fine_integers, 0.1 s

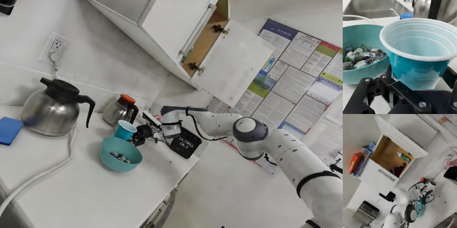R 690 252 47, -20 92 -34, 98 21 -1, 83. Camera 68 667 380, 70 -70 -14, -53 -65 54
69002,25202,4717,-12784,-15760,-8817,8256

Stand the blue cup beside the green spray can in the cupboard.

68639,25294,5279,-12731,-15756,-8912,8113
